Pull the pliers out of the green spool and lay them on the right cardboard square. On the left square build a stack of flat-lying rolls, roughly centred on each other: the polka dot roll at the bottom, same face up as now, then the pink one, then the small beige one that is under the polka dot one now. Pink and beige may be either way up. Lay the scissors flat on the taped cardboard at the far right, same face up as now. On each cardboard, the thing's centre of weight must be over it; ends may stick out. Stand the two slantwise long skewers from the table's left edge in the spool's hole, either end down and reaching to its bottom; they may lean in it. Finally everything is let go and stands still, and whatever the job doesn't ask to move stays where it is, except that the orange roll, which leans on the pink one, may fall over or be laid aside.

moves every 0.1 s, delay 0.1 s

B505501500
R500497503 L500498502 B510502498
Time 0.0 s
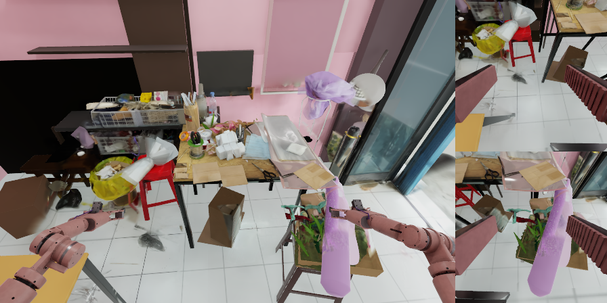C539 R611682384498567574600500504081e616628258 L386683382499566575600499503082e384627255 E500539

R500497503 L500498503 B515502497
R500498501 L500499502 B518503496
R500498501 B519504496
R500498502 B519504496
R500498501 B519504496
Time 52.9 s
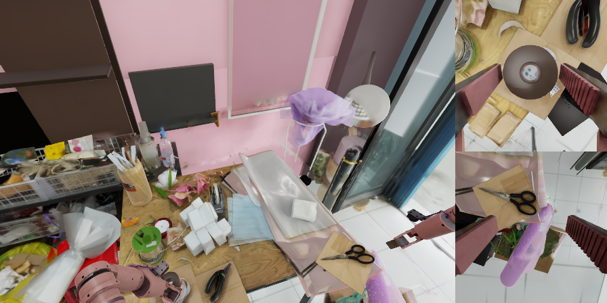C539 R630659337490597523592500540080e641616267 L456685318521593529581500441072e400626245 E500539

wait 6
L499497499
L499493499
L498485497
L496479496
L487479500499499500495
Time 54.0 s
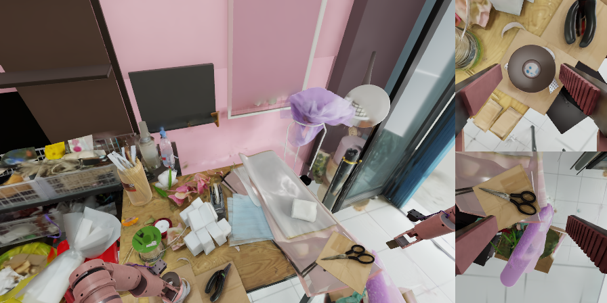C539 R630659337490597523592500540080e641616267 L454679317521593529581500442072e401626246 E500539

L478482504498497501495
L464493511495493502486
L454503518493490503489
L448512522490485504482
L447518522488482505488
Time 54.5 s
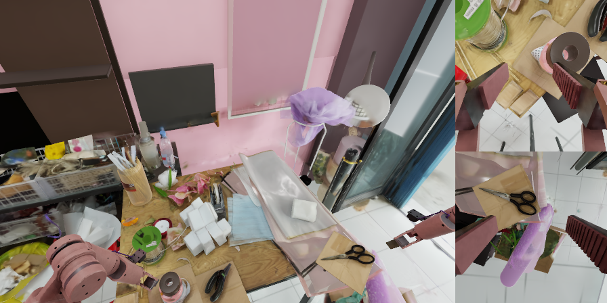C539 R630659337490597523592500540080e641616267 L434678322513597520589497455053e400626253 E500539

L449520522488483505481
L451521521488484505487
L455522519491487504492
L460524518494490503500
L469525514496494502500
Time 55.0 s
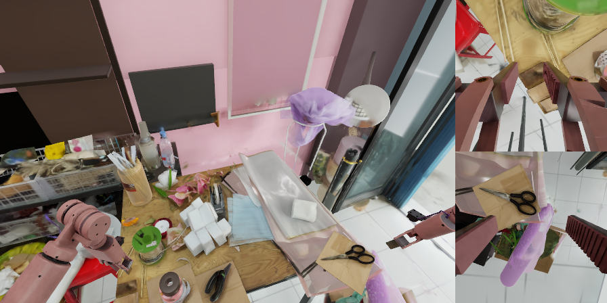C539 R630659337490597523592500540080e641616267 L409691331502600502598499480034e396625268 E500539

L476523512498497502500
L486520508
L493516506
L498511504
L499506502
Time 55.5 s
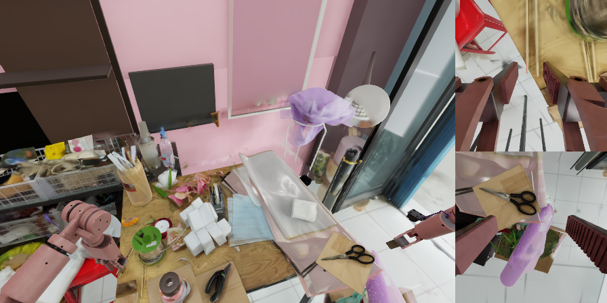C538 R630659337490597523592500540080e641616267 L403700335500600500598500483034e392624272 E500539

L500503501
hold
hold
hold
L501501501499499499500
L501502501
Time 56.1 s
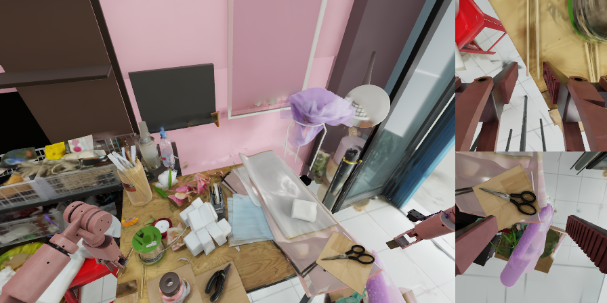C538 R630659337490597523592500540080e641616267 L403701336501600500599499483034e392624272 E500539

L502502501499499499494
L502504501499499499494
L502504502499499499494
L501504501
L501503500
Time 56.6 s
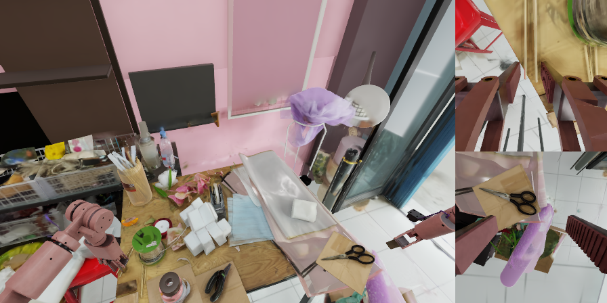C538 R630659337490597523592500540080e641616267 L403703336502600499599498484027e392623274 E500539

hold
L500501499500500500486
L500501500500500500486
L500501500500500500491
hold
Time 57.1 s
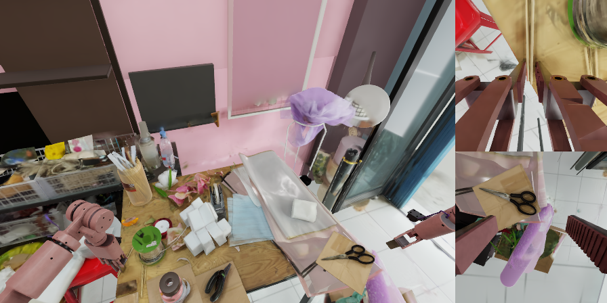C538 R630659337490597523592500540080e641616267 L404703337502600499599498484012e392623274 E500539

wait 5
L500501500
L500501500500500500494
L500501500500500500494
hold
hold
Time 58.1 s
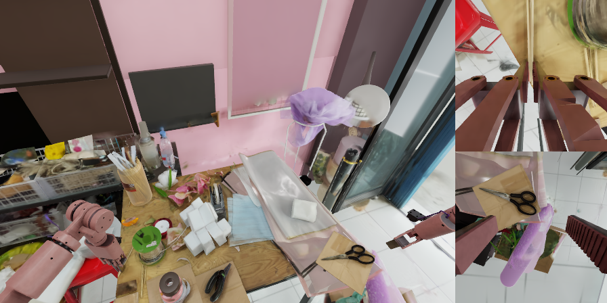C538 R630659337490597523592500540080e641616267 L404703337502600499599498484005e392623274 E500539

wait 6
L500498500
L500495500
L501484500
L501475500
L502464501
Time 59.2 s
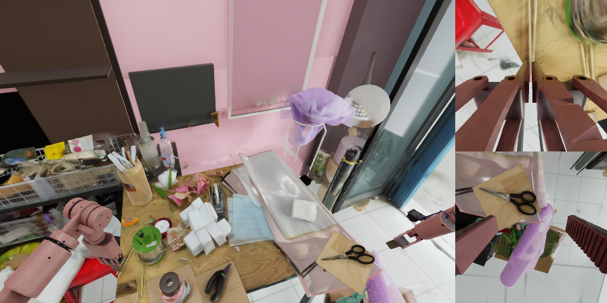C538 R630659337490597523592500540080e641616267 L403697336502600498599498484003e393623275 E500539

L503455502
L510454502501498500500
L516456502501496500500
L525469502501494500500
L531480502501493500500
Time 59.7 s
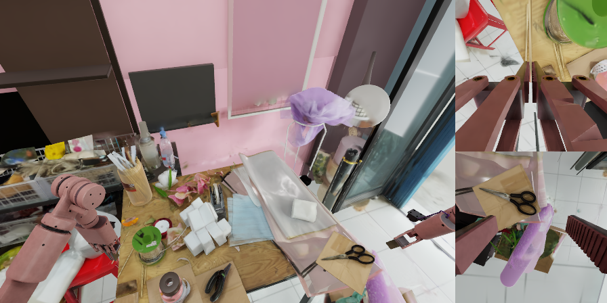C538 R630659337490597523592500540080e641616267 L410675336501600499600499491003e399621280 E500539

L532494500500495500500
L529504500500496500500
L519509499500497500500
L511510499
L504507499
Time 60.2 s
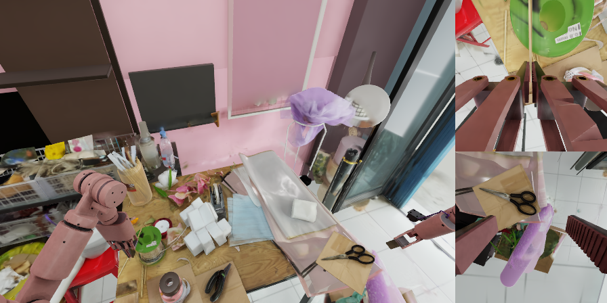C538 R630659337490597523592500540080e641616267 L422675337501600500600499498003e408620281 E500539

L501505500
L500503500
hold
hold
hold
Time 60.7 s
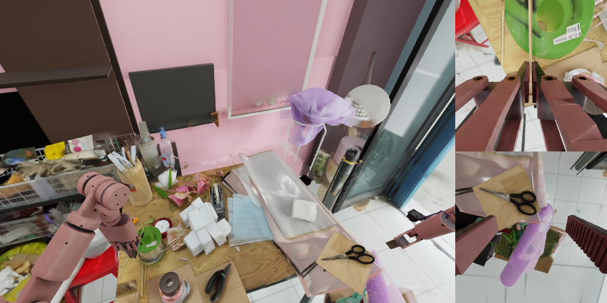C538 R630659337490597523592500540080e641616267 L422676337501600500600499497003e408620280 E500539

hold
L500500500500499500511
L500500500500499500511
L500500500500500500508
hold
hold
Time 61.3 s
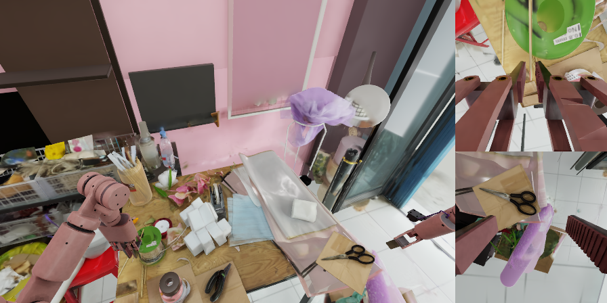C538 R630659337490597523592500540080e641616267 L422677337501600500600499498013e408620280 E500539

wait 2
L500502499
L500504499
L500505498
L500506497
L500505497
L500504498
L500503499500500500493
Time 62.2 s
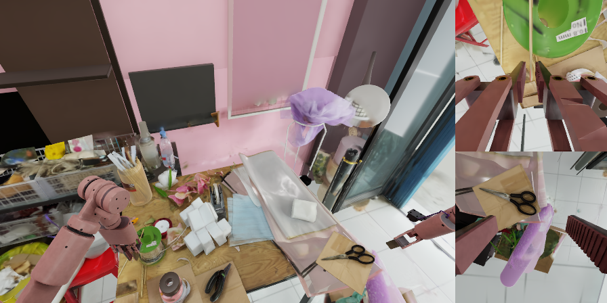C538 R630659337490597523592500540080e641616267 L422679336501600500600499498013e408621279 E500539

L500501499500500500493
hold
hold
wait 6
L500497500
L500494500
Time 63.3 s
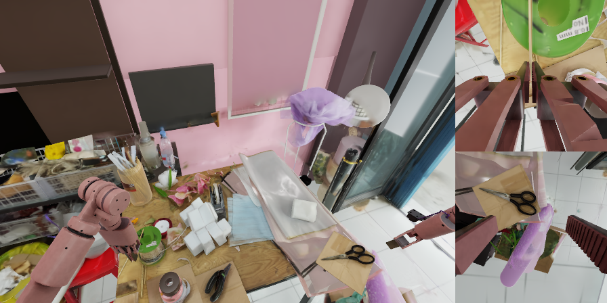C538 R630659337490597523592500540080e641616267 L422679335501600499600499498003e408620279 E500539

L501486502497494495500
L502480502494489490500
L503474505491482484500
L504471505489477480500
L505470508488475478500
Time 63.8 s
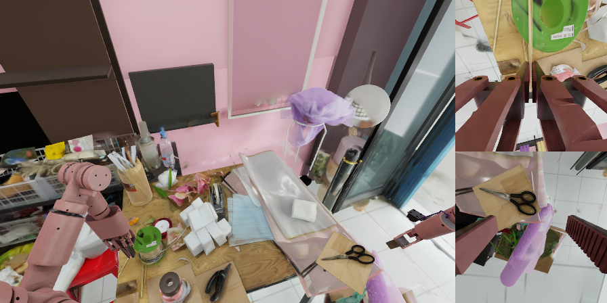C538 R630659337490597523592500540080e641616267 L423669335524596489595479525003e409616287 E500539

L505472509488474478500
L505474512488474478500
L506476513487475478500
L506477513487475478500
L506477513487474478500
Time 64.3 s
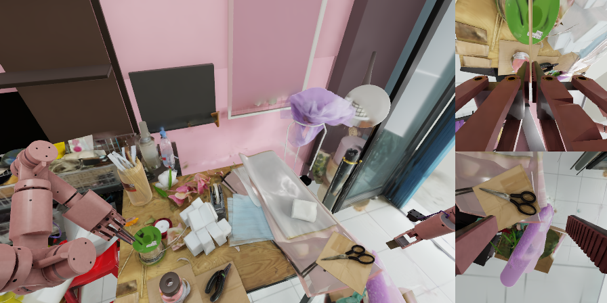C538 R630659337490597523592500540080e641616267 L426655340566574489557459571003e406610297 E500539

L506481514487474477500e490500501
L506485515488474477500e492503496
L505490514487474478500
L507493515487475478500
L507496515487475478500
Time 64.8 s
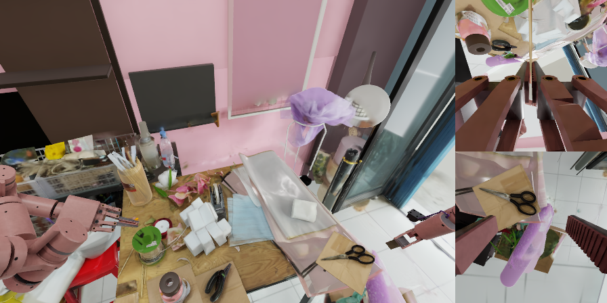C538 R630659337490597523592500540080e641616267 L430647348590540514499468595003e405609297 E500539

L506497515487474477500
L505499513488476479500
L504501510488478481500
L503501506492485486500
L502501503495491492500
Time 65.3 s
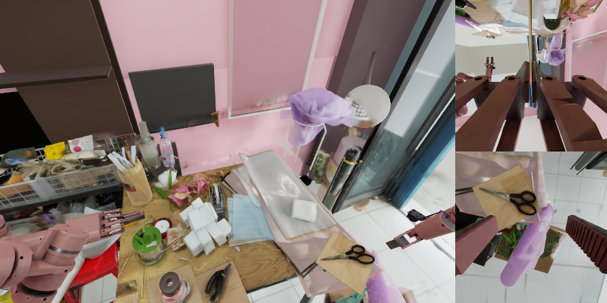C538 R630659337490597523592500540080e641616267 L432647354588514545455497589003e411611292 E500539

L501501502498496497500
hold
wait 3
L499501499
L499502497
L498506495
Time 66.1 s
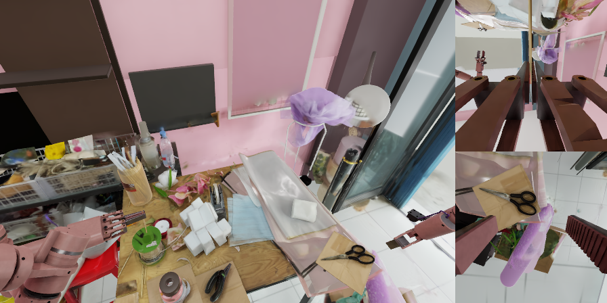C538 R630659337490597523592500540080e641616267 L432647355587513548451500587003e413612290 E500539

L498510494
L498513495
L499514496
L499519497
L498523498
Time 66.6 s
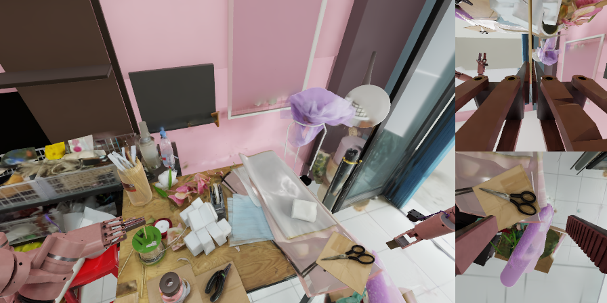C538 R630659337490597523592500540080e641616267 L432654352587512549451499587003e409614288 E500539

L497527498
L497530498
L497528497
L498526497
L499521498
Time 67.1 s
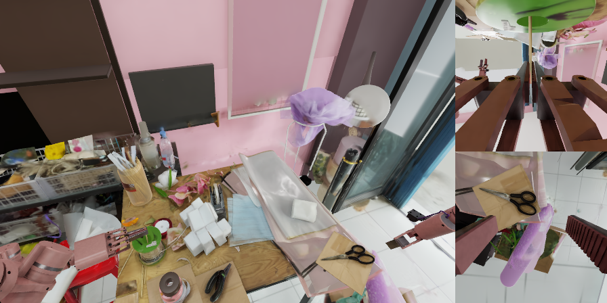C538 R630659337490597523592500540080e641616267 L431668352587512549451499587003e400616286 E500539

L499516499
L499510500
L499505500
L500502500
hold
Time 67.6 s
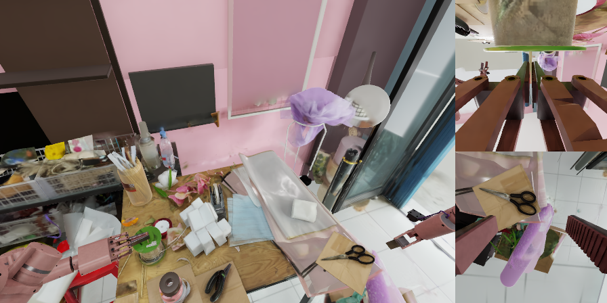C538 R630659337490597523592500540080e641616267 L430673352587512548451500587003e394617286 E500539

hold
hold
L500501500500500500520
L500501500500500500520
L500500500500500500514
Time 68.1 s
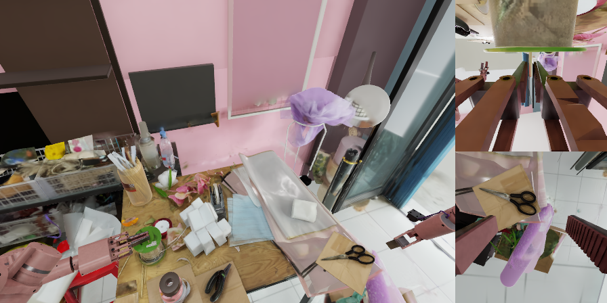C538 R630659337490597523592500540080e641616267 L430673352587512548451500587020e394617286 E500539

hold
hold
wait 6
L497499498
L495497497
L490492494500501501500
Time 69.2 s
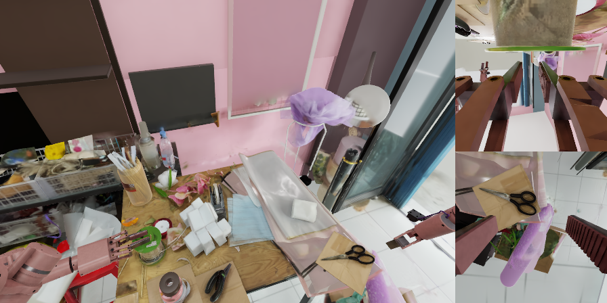C538 R630659337490597523592500540080e641616267 L429672351587512548452499588022e394617286 E500539

L486488492501502501500
L484488490505508506500
L483489489508514512500
L485490489512522518500
L486490490516527522500
